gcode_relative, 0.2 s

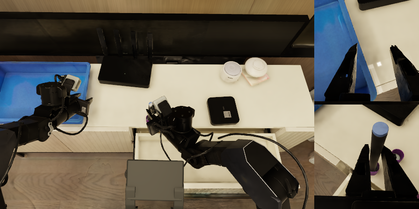R 493 16 110, 72 54 -44, 58 -82 -5, 14. L 532 249 113, 72 -23 -66, -31 -95 0, 39. Camera 150 1 854, 44 0 -90, 3 -100 2

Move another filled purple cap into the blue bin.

T1 G91 G1 X-0.9 Y-0.4 Z-3.1 A-0.1 B0.2 C0.0 S0.0
T2 G91 G1 X-9.8 Y-16.7 Z0.8 A0.0 B-0.1 C-2.7 S40.3
